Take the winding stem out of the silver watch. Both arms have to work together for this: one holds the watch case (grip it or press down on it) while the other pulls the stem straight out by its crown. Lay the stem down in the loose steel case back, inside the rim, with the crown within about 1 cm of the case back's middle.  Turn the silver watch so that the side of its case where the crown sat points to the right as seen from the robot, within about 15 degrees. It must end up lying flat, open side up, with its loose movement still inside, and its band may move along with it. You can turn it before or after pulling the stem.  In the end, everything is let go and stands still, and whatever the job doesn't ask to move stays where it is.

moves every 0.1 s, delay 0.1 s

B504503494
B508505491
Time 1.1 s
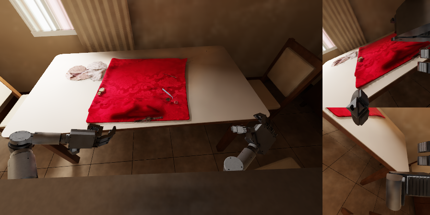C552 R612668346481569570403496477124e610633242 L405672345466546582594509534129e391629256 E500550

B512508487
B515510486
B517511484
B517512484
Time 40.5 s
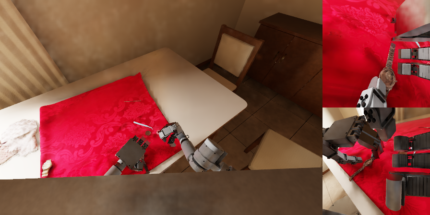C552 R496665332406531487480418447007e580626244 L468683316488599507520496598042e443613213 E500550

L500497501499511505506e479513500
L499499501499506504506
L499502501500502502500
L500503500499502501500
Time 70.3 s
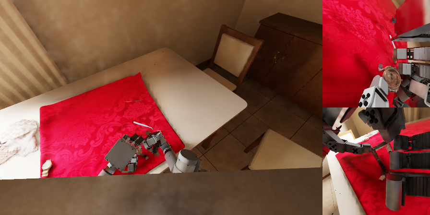C552 R475673322405523479492417445000e571622248 L466673318516595528516470594030e435618216 E500550

R502499501
R502499501
R502500501
R502500501
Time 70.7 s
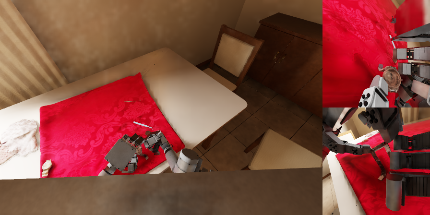C552 R476672323405523479492417445000e572623248 L466673318516595528516470594030e435618216 E500550

R502499501
R501499501
hold
hold
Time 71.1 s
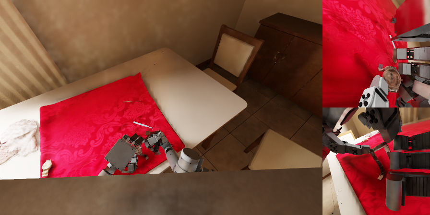C552 R476672323405523479492417445000e572623248 L466673318516595528516470594030e435618216 E500550

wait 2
R500500500500500500514
R499501499500500500509 L500500500
R498501499500500500505 L500499500
hold
R499501499
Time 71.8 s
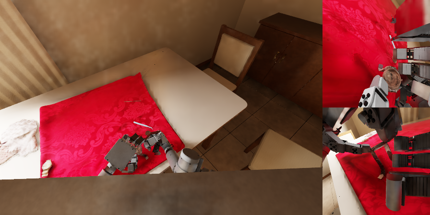C552 R476672323405523479492417445009e572623248 L466673318516595528516469594030e435618216 E500550

R498501499
R498501499 L500499500
R498501499
R498500499
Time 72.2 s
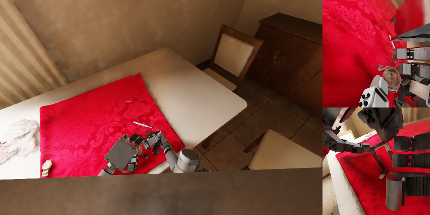C552 R475672322405523479492417445009e572623248 L466672318516595528516469594030e435618216 E500550

R498500498 L500499500
R498501498
R498501499
R498501500
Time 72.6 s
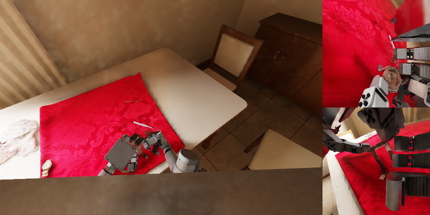C552 R475672322405523480492417445009e571622248 L466672318516595528516469594030e435618216 E500550

R498501499
R498501499
R498501499
R499501499
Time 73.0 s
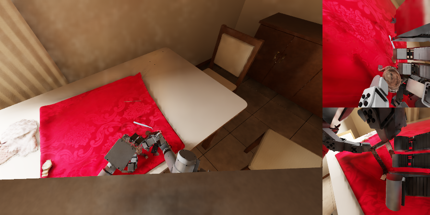C552 R474673322405523480492417445009e570622248 L466672318516595528516469594030e435618216 E500550

R498501499
R498502499
hold
R499500499
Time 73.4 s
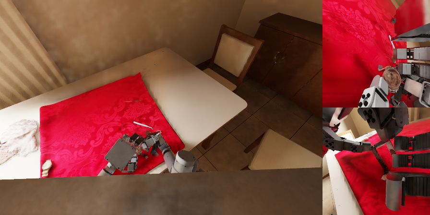C552 R473673322405523480492417445009e570622248 L466672318516595528516469594030e435618216 E500550

R498500499
R498501499
R498501499
hold
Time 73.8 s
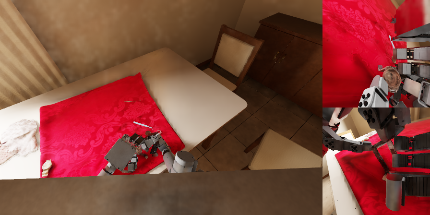C552 R473674321405523480492417445009e569621248 L466672318516595528516469594030e435618216 E500550

R499500499
hold
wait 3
R499501499
R499501498
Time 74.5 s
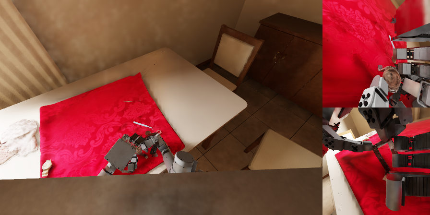C552 R472674321405523480492417445009e569621248 L466672318516595528516469594030e435618216 E500550

R499501498
hold
R499501499
R498501499
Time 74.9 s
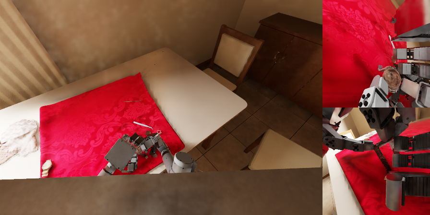C552 R472674320405523479492417445009e569621248 L466672318516595528516469594030e435618216 E500550

R498501499
R499501499
R499501499
hold
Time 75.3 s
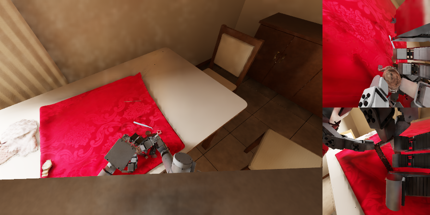C552 R471674320405523479492417445008e568621248 L466672318516595528516469594030e435618216 E500550

hold
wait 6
R499501499
hold
R500501499500500500491
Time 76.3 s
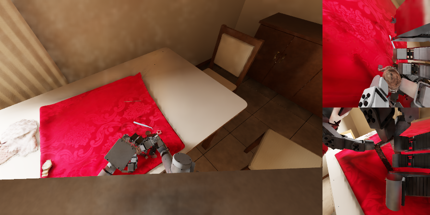C552 R471674320405523480492417445008e568621248 L466672318516595528516470594030e435618216 E500550

R500501499500500500491
hold
hold
hold
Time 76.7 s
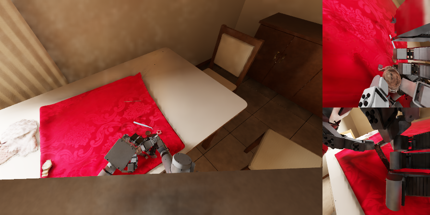C552 R471674320405523480492417445000e568621248 L466672318517595527516470594030e435618216 E500550

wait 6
R500499501
R501499502
R502499502
R502498502
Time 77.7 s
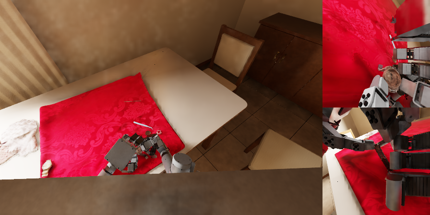C552 R471674320405523480492417445000e568621248 L466672318517595527516470594030e435618215 E500550

R503498502
R504498503
R503499502
R502499502
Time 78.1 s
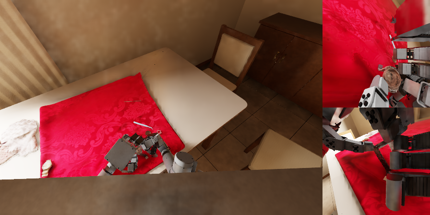C552 R472673320405523480492417445000e569621248 L466672318517595527516470594030e435618215 E500550

R503498502
R503498502
R503499502
R502499501
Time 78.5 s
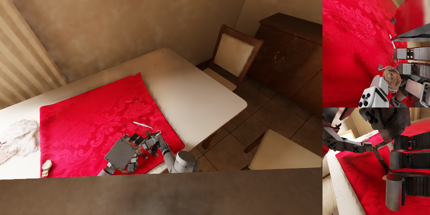C552 R474673321405523479492417445000e570622248 L466672318517595527516470594030e435618215 E500550

R502499501
R502499502
R502499502
R502499501
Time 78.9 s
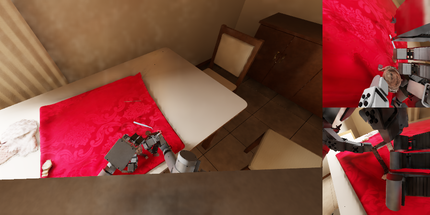C552 R474673321405523479492417445000e571622248 L466672318517595527516470594030e435618215 E500550

R502499501
R502499501
hold
R501500501
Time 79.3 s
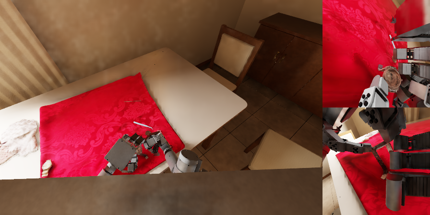C552 R475672322405523479492417445000e572623248 L466672318517595527516470594030e435618215 E500550

R502499502
R502499502
R502499502
R502499501
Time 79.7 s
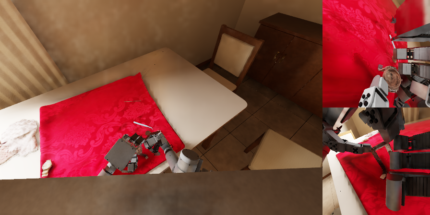C552 R476672322405523479492417445000e572623248 L466672318517595527516470594030e435618215 E500550

hold
hold
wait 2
R499500500500500500514
R499501499501501499509
